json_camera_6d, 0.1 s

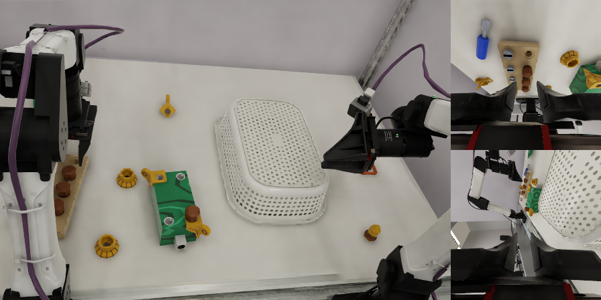R 204 15 803, -99 -1 11, 9 51 86, 31. L -319 13 816, -20 66 72, 98 7 21, 49. Camera 731, 19 -68 -71
{"right": {"position": [0.204, 0.015, 0.803], "rotation": [0.061, -0.862, 0.503, 0.089, 0.506, 0.858], "gripper": 0.031}, "left": {"position": [-0.319, 0.013, 0.816], "rotation": [-0.084, -0.745, 0.662, 0.975, 0.075, 0.208], "gripper": 0.049}}

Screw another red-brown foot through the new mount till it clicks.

{"right": {"position": [0.204, 0.016, 0.803], "rotation": [0.061, -0.863, 0.502, 0.089, 0.506, 0.858], "gripper": 0.031}, "left": {"position": [-0.320, 0.021, 0.827], "rotation": [-0.074, -0.750, 0.657, 0.978, 0.075, 0.196], "gripper": 0.048}}
